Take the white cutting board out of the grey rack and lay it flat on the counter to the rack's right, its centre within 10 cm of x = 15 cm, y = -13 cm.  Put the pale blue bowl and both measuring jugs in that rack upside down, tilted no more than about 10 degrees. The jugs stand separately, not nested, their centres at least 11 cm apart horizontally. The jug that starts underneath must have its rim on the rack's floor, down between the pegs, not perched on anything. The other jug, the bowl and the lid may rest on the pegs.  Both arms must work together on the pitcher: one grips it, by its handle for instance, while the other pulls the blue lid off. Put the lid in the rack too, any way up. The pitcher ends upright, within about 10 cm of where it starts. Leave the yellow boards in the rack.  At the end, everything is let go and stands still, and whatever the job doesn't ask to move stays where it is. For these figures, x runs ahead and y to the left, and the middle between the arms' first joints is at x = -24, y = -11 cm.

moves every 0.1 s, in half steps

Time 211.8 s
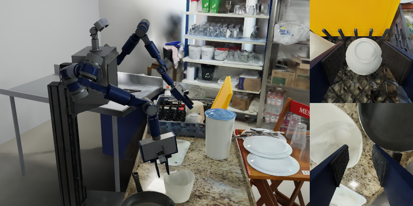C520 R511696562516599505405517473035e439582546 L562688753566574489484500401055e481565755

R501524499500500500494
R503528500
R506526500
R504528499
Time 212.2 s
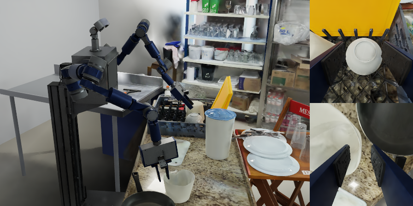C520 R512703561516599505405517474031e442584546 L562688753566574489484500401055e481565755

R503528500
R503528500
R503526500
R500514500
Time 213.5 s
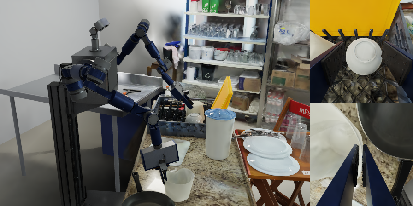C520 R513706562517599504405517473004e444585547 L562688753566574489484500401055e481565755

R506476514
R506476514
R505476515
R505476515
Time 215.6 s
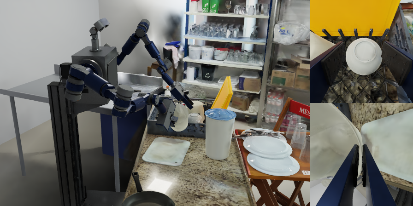C520 R527682676531567568474574438004e467619562 L562688753566574489484500401055e481565755

R485362671547474462497e511600541
R488356633545482462497e502596541
R493354596543492467497e495588537
R498366562538498470497e491574533
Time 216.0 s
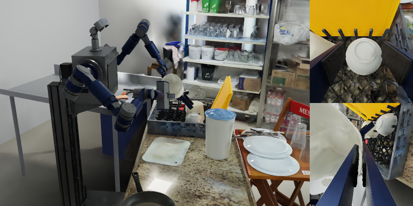C520 R525651703536532588504594465004e468638570 L562688753566574489484500401055e481565755

R501392534529500475497e489558528
R503422517522502483497e489544520
R503456506511502491497e495524511
R501484501e499508504
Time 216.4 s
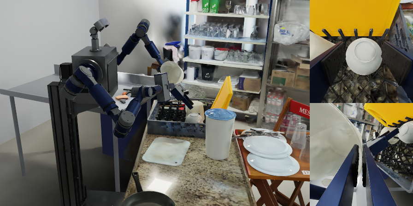C520 R526636706540516590514596477004e466646574 L562688753566574489484500401055e481565755

hold
hold
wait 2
L500500497497502500500e506498508
L498502487490504502500e515498522
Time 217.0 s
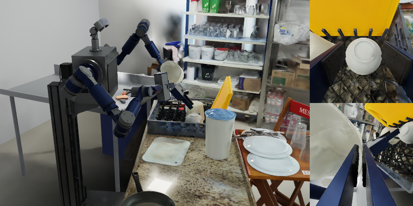C520 R526636706540515590514596477004e466646574 L562688752566574488483499401055e482565757

L492502473480508503500e525496541
L488500461469510503500e535496559
L479498452459512508500e543502577
L469490448452514509500e546506594
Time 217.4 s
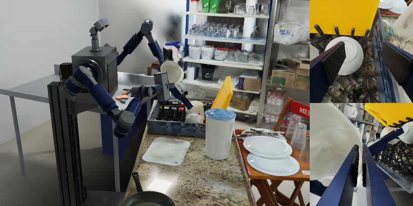C520 R526636706540515590514596477004e466646574 L559688744562571468476478405055e488564767

L459480447445514511500e549514608
L449466449438514513500e545524618
L438450455434514514500e539534627
L429432467430514516500e531544632
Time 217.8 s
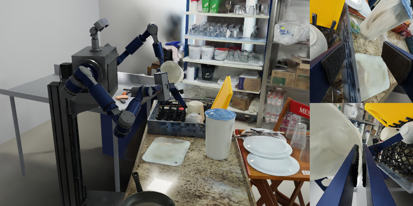C520 R526636706540515590514596477004e466646574 L546678732549549428471432433055e498570795

L426416484427512516500e520552633
L425406503427510516500e510558629
L425398520430510516500e497560622
L430396535434508514500e487560612
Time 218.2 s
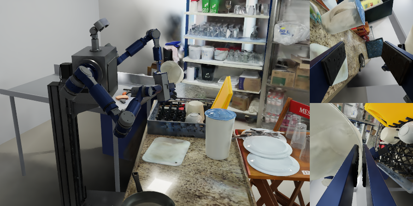C520 R526636706540515590514596477004e466646574 L530658733538509408477405481055e499581821

L436404547439506511500e481558598
L442414552446506510500e478552581
L451430550458506506500e477542564
L465448542469504503500e480532547
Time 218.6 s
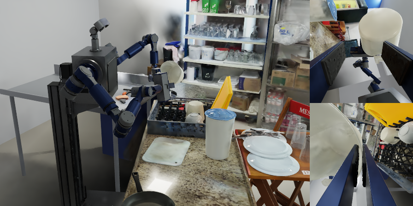C520 R526636706540515590514596477004e466646574 L518641742533478408483403517055e495591837

L481470526482500502500e486520529
L492490511493500502500e495510511
L499498504
hold
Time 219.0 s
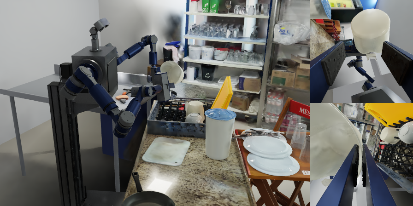C520 R526636706540515590514596477004e466646574 L516639745533474409485404522055e494593840

hold
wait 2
L480484483492506503500e508508489
L443460456476516508500e526520461
L438458455475518509500e529524456
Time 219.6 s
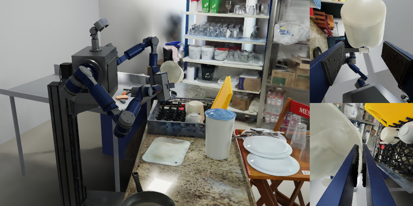C520 R526636706540515590514596477004e466646574 L509633739528465411490406534055e497595836

L468482478489510506500e514512477
L496496496
L500500500
hold
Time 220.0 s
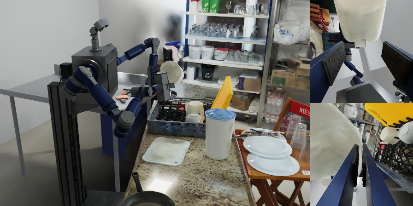C520 R526636706540515590514596477004e466646574 L507632738526463411493407537055e499597833

hold
L508496480499498499500e508506486
L520490442494498494500e522520457
L519490435493498493500e523524450
L506496467e512514473
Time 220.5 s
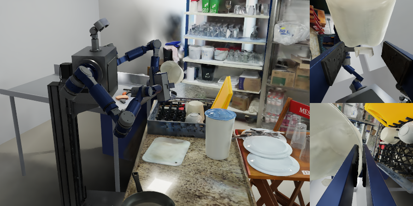C520 R526636706540515590514596477004e466646574 L510630728526458413489409540055e502599827

L500500494
hold
hold
hold
L500500500500500500460
